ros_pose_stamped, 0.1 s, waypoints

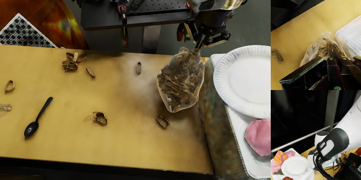R 493 114 166, 0 1 -100, 58 81 1, 6. Camera 853 -121 596, -46 4 -89, 8 100 1
pose: {position: {x: 0.4932, y: 0.1139, z: 0.1658}, orientation: {x: -0.307, y: -0.952, z: -0.007, w: 0.002}}
gripper: {position: 0.0057}

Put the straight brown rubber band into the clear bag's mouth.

pose: {position: {x: 0.4973, y: 0.1123, z: 0.1546}, orientation: {x: -0.305, y: -0.952, z: 0.003, w: 0.000}}
gripper: {position: 0.0000}
